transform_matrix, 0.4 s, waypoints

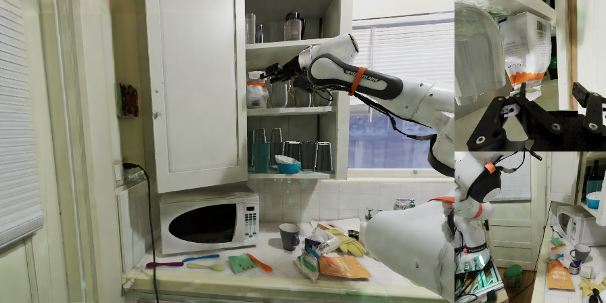R 639 -201 791, 96 25 -14, -24 97 7, 76. Camera -74 448 563, 85 -52 -9, -53 -85 -2
matrix: -0.158 -0.238 0.958 0.639 0.037 0.968 0.247 -0.201 -0.987 0.074 -0.144 0.791; gripper: 0.076

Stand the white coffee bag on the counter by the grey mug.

matrix: -0.007 -0.270 0.963 0.649 -0.002 0.963 0.270 -0.248 -1.000 0.000 -0.007 0.825
